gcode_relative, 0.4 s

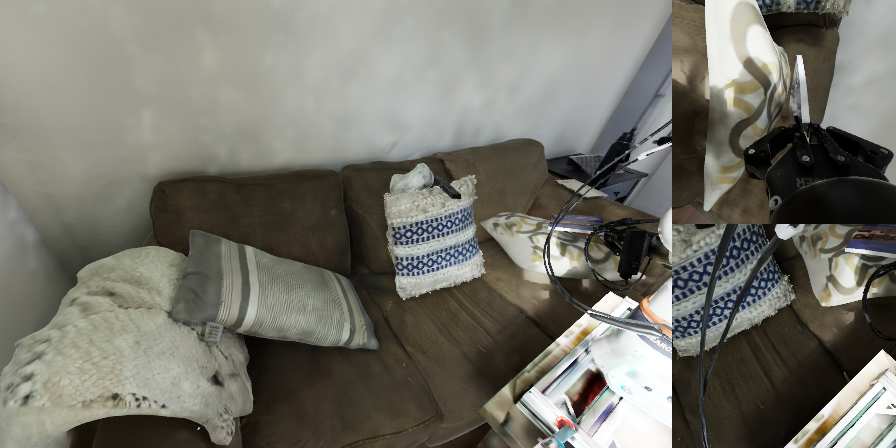R 262 -509 465, 87 -36 -34, 35 -5 94, 12. Camera 56 706 986, 71 -43 -56, -50 -87 4

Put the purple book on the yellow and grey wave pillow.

G91 G1 X11.6 Y-1.7 Z-20.5 A-0.2 B-2.9 C2.7 S0.0
